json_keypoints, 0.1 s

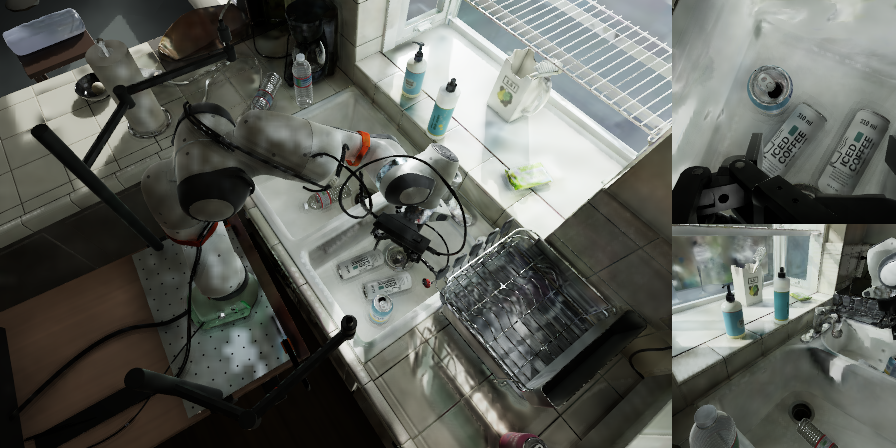R 410 -211 65, -39 -17 -91, -41 91 0, 88. Camera 86 -480 1013, 23 41 -88, 87 -50 0
{"arm": {"points": [456.5, -190.5, 173.7, 432.3, -260.6, 65.1, 388.2, -162.2, 64.9]}}

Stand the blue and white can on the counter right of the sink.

{"arm": {"points": [455.9, -208.1, 140.3, 433.4, -282.3, 34.0, 381.1, -188.0, 34.0]}}
